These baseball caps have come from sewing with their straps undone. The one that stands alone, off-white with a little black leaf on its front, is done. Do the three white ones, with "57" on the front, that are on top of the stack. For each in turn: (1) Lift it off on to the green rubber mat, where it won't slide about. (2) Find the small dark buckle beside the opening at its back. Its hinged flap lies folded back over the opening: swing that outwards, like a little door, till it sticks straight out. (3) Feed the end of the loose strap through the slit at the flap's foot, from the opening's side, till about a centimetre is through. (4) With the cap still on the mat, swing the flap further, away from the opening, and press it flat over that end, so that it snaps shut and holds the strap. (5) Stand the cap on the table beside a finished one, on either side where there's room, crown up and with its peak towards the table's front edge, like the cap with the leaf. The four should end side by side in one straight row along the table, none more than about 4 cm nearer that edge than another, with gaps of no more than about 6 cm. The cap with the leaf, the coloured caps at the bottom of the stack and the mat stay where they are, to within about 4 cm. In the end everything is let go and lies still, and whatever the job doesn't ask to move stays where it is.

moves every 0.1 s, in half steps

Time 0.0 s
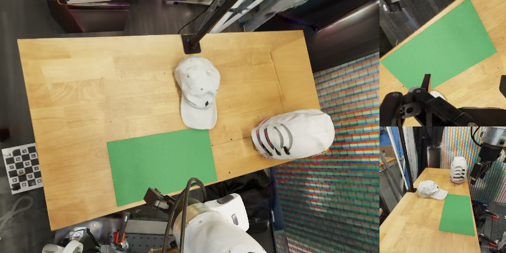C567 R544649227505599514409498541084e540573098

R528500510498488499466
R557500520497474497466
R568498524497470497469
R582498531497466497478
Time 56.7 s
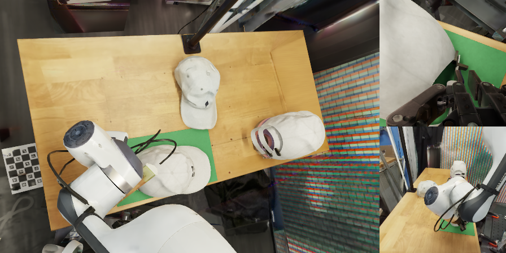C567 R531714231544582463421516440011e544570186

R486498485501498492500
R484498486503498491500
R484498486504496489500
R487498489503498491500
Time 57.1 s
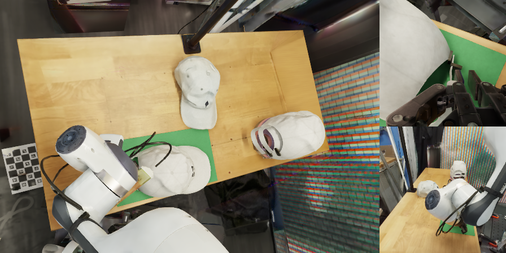C567 R529714229547581465423518439011e543570186

R491498490503500492500
R496496494500502494500
R499496497500502494500
R499496497500502494500
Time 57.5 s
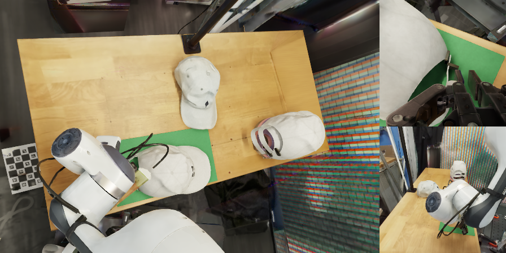C567 R528714229547581466424519438011e542570186

R499496497500502494500
R499496497
hold
hold
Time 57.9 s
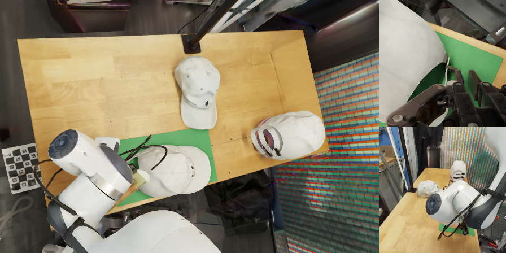C567 R528714228549580466424520439011e542570186

R501498504
R500500506
R500500506
R501502504
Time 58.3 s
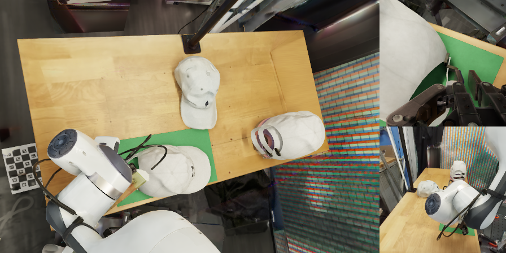C567 R528714228549580466424521439011e541570186

hold
hold
R498504499
R498504499
R502514501499500502489
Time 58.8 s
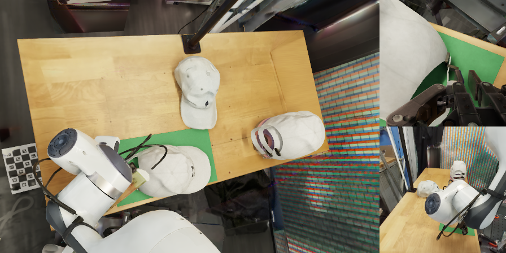C567 R528713228549580466424521439011e541570186

R506522502499500502489
R509532503499500502491
R511538506
R507534498
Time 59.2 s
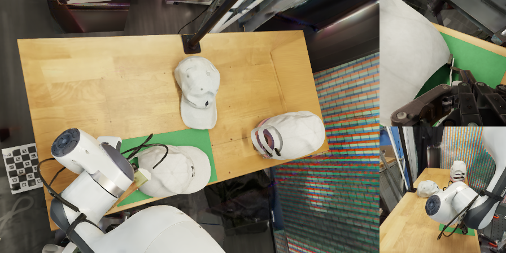C567 R530716228550579465424521439000e542571187

R504526489
R503518484
R507512481
R510510476
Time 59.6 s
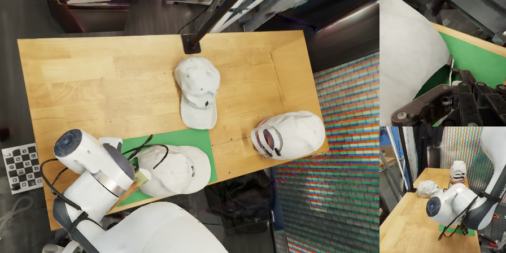C567 R531718227550579464424520438000e542572189

R514508473
R515506476
R517502482506502502500
R517500487506500502500
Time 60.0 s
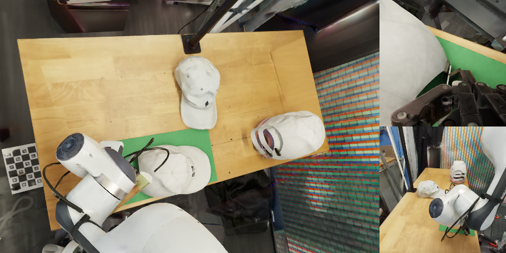C567 R532719225550578463424520438000e542572189

R517498493508500503500
R518498498507500505500
R514496496507502505500
R512496496507502505500
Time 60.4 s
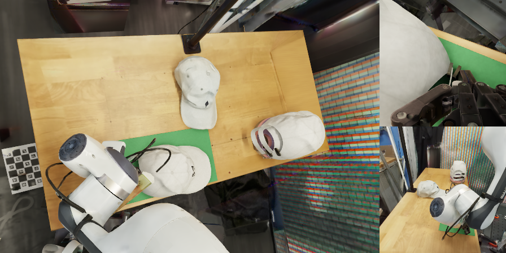C567 R534719225550578464424520438000e542572188

R510496495505500504500
R508496494505500504500
R508496494505500504500
R508496494505500504500
R508496494
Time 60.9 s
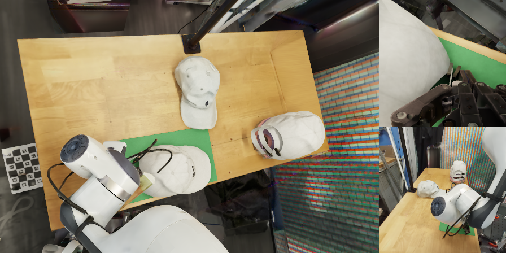C567 R534719225550579464424520439000e542571188

R506496494
R503498497
hold
hold
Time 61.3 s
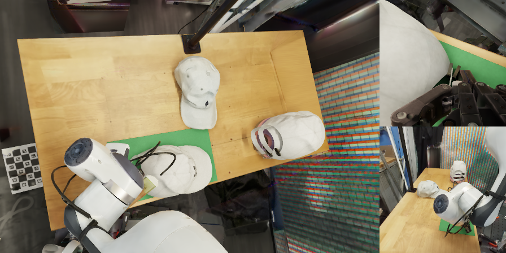C567 R536719224549580466423521439000e543570186

R496502501
R496502501
R496502501
hold
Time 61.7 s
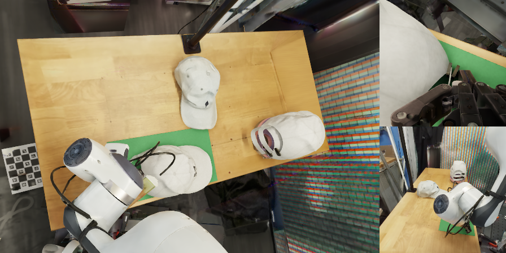C567 R535719224549580466424521439000e543570186

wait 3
R502502501
R504502499
R507502498
R510502497500498500500
R510502495
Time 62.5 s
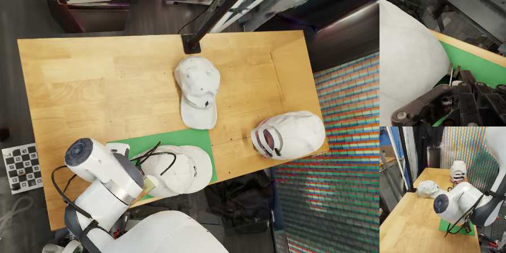C567 R536719224549580466423521439000e543570186

R511502493
R510502495
R508500496
R507500498
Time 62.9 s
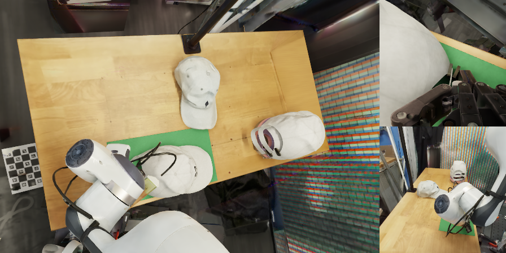C567 R536719224549580466424521439000e543570186

R505500498
R505500498
R505498498
R504498499
R504496501
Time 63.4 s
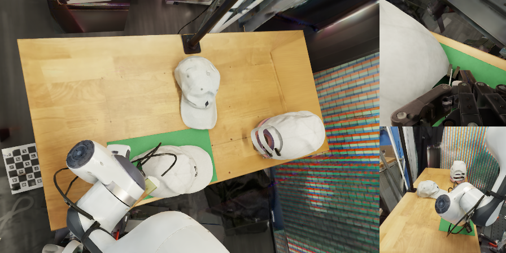C567 R537719223549580466424520438000e543570186

R504496501
R502498501
hold
hold
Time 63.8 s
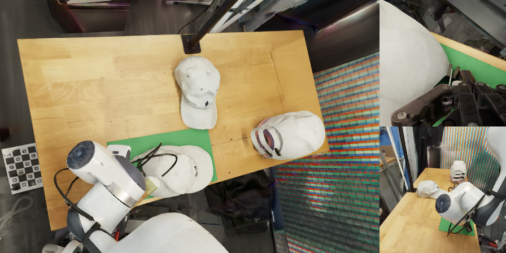C567 R537719223549580466424521438000e543570185

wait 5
R502500501500498500500
R504500499500496500500
R507500498
R510500495500496500500
R508498496
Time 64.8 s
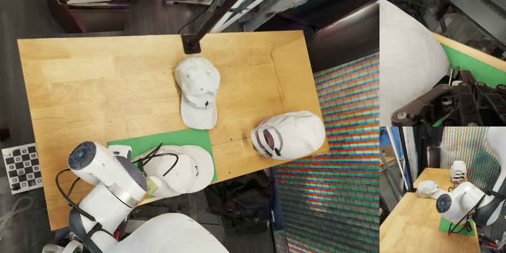C567 R538719223550580467425520437000e544569185

R505498498
R503498499
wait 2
R499494496
R498492493
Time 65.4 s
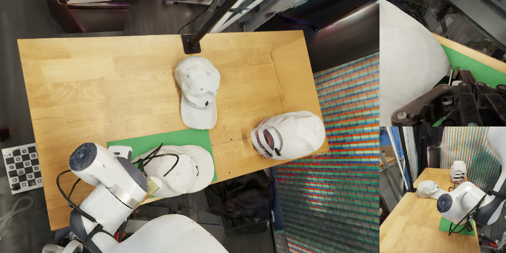C567 R538719223550580467425520437000e544569184

R499494496
R501496498
R503500499
R502502501
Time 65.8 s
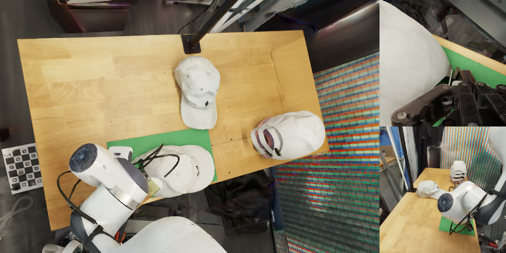C567 R539719223550580467426521436000e544569184

R504504501
R504506501
R504506501
R502506501
R499504502
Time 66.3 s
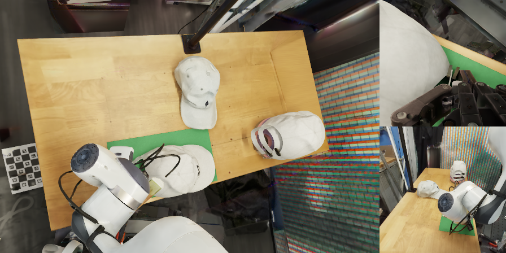C567 R540719223550580468426521436000e544569184

R499504502
R499504502
R499504502
R499504502
R499504502
R499504502
R499504502
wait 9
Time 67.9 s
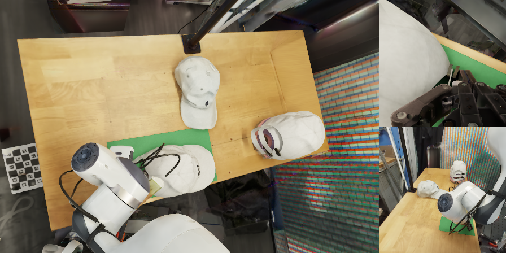C567 R539720223550580467425520437000e544569184

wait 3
R484488497
R468476495
R468438493
R472400490
R482366490
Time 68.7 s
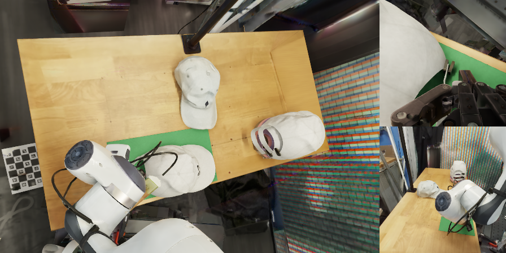C567 R536716224550580467425520437000e543568183

R491346489
R502346488
R510356489
R518386489501490509500
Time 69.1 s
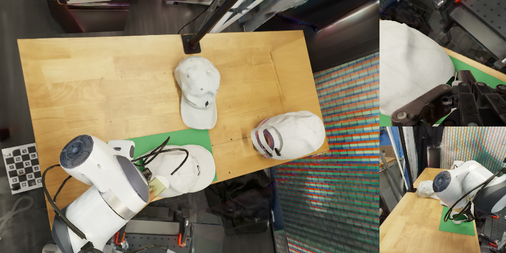C567 R537694226551580468426521436000e544561166

R523414493500482517500
R532442494503474528540
R539460490503468535540
R544476494505464540540
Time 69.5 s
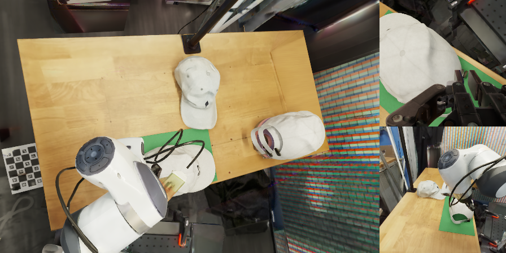C567 R541686229545586474433513426016e545559154

R546482495509462541538
R547486497511462542530
R547490499510460544521
R546492501510460544513
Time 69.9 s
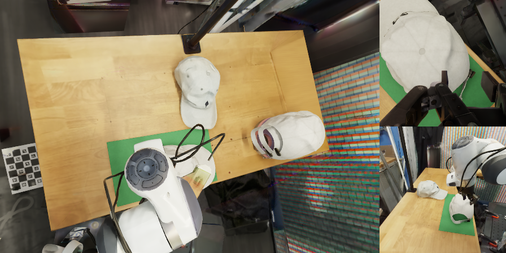C567 R549684232531594484448503415047e548558143

R546492503510460544505
R543494504510460544500
R540494506510460544500
R538494507510460544500
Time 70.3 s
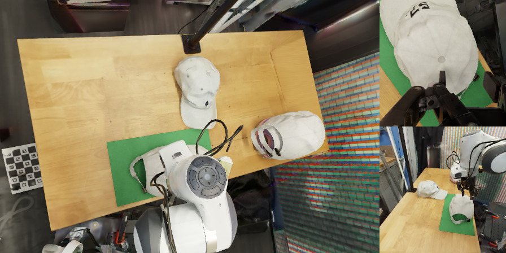C567 R557684234513599491466496406050e552558137

R537494511510460544500
R534494512512460544500
R531494515512460544500
R526494517511462542500
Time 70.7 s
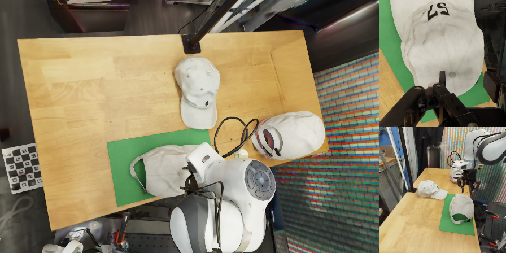C567 R566684236494600495486495401050e556558137

R518492521510464537500
R511494523508470532500
R498496518503478522500
R494496517502482520500
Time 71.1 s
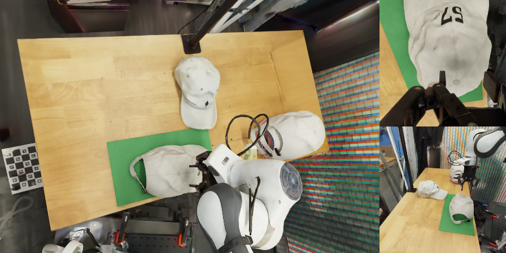C567 R571683238482598498499498400050e559558138

R491496514500484517500
R493496514502484520500
R495496513502484520500
R498494512501484522500
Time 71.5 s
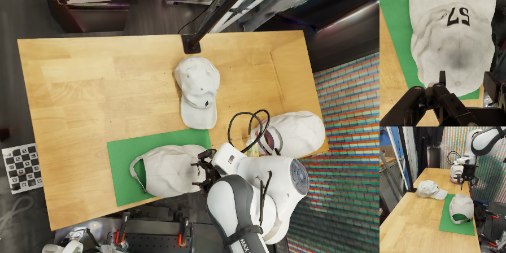C567 R573683239476597497508499400050e560558142

R498494512500486519500
R492494512499490515500
R486496510501494511500
R480496508501496509500
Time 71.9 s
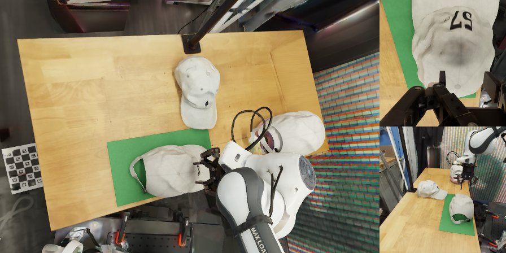C567 R575683240473596496512500401050e561558145

R478494507499498508500
R479494505499498508500
R479494505499498508500
R483494505500498506500
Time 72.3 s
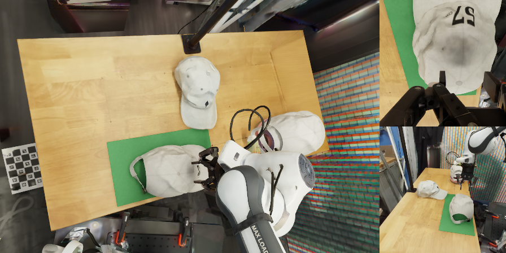C567 R573683241471595496513500401050e561558145

R490496503
R496498501
hold
hold
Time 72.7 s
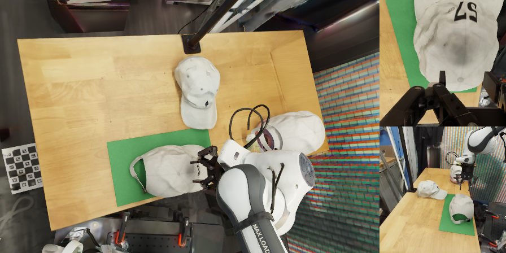C567 R572682241469595496513500401050e561558146

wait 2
R480520497500498500500
R458540494500494500500
R454564492
R462582493
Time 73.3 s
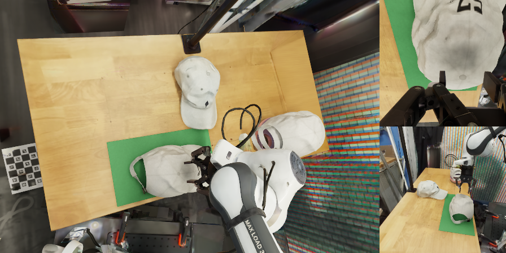C567 R567687241468594494515499401050e561558149

R479580495
R491570497
R499546497
R500526500
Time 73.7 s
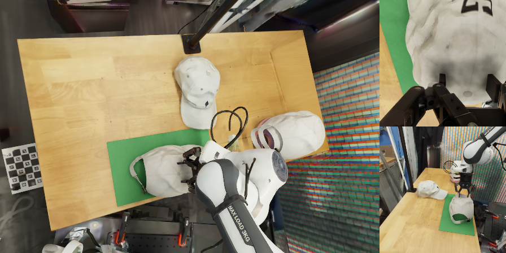C567 R566696240468594493516498401050e560559155

R500512500505500498460
R497504501505500498460
R498504499505500498460
R498504499505500498462
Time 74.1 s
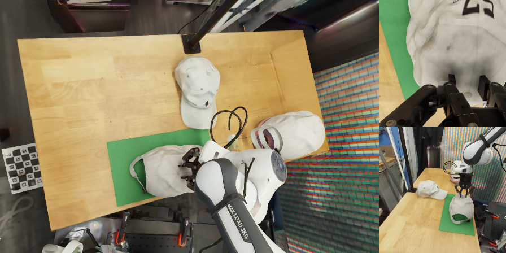C567 R566696241468595494516499401024e559559156

R497504497503500497471
R498502495503500499480
R498500495503500499483
R499498496502500501483
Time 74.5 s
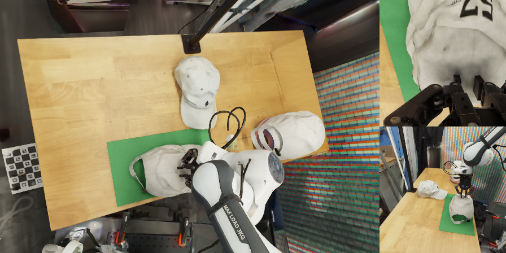C567 R565697241469595495517500401017e559559156

R499496496500502500483
R501494496
R501494498
R501496498
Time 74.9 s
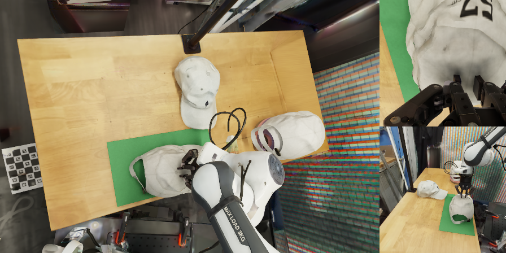C567 R566697240469595495516500401017e559559155

hold
R500462500
R500428500
R501396498
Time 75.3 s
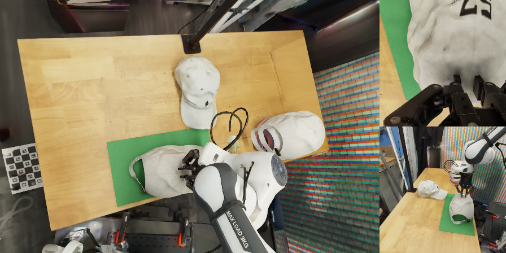C567 R565695240469595495516500401017e559559153

R502374501
R506366500
R506368500
R509372499
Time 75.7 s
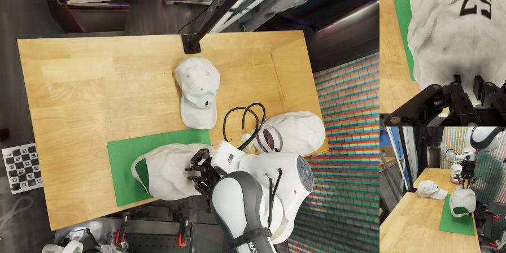C567 R564675240468595497516502401017e560558138

R509376499
R509414499
R510450501
R510480501495500496490
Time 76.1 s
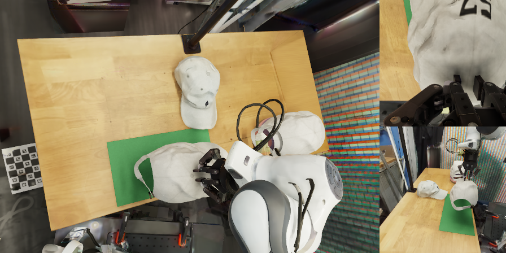C567 R564662240468595498516503401017e560559131

R510496501493500495490
R510500501493500495490
R510500501493500495490
R509498505494500498490
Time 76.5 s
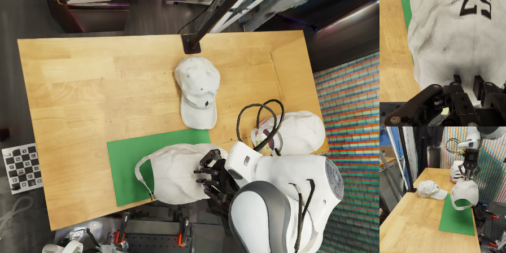C567 R565662239469595497516502401017e560559131

R508498507
R506500508
R504502506
R503504503
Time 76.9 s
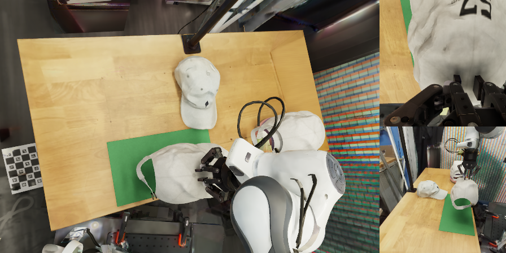C567 R565661240469595495516500401017e560559132

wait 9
R496498499
R496498499
R496498499
R505496527502514501490
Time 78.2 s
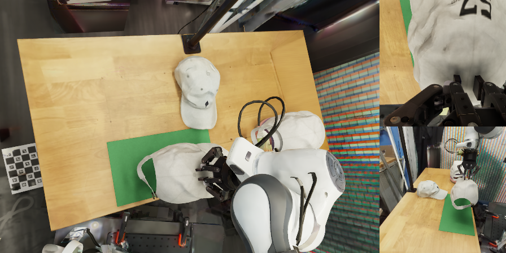C567 R566662240469595495515500401017e560559133

R516496556500530500490
R516498556500530500490
R522502576500538500490
R526508589500544500490
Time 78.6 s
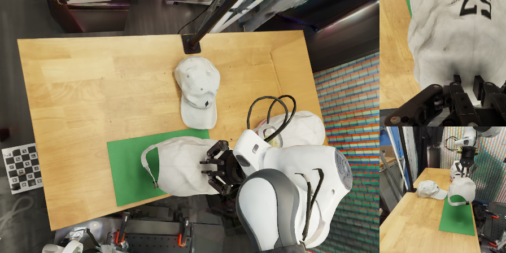C567 R568660246469595500502501400017e560558136

R524510578498538499490
R527510586497542501490
R531510593497548501490
R526510579497538501490
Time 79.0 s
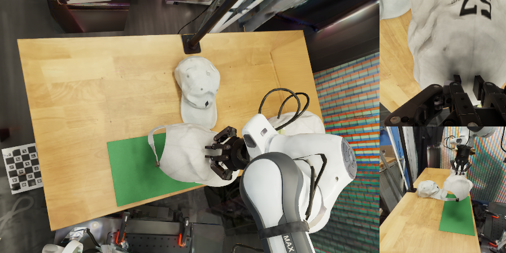C567 R571659256469595506483501401017e560558143

R530512584498542499490
R531512593498546499490
R526512579498538499490
R527512586497542501490
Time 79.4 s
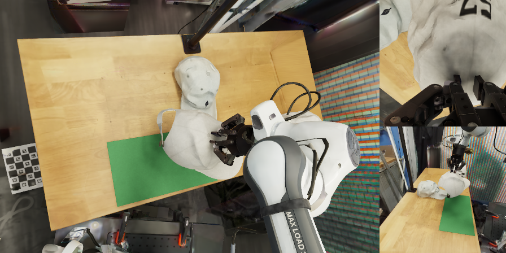C567 R575658266471595511465501406017e559558150

R529512595497546501490
R523512580500538500490
R525512587500542500490
R527514594500546500490
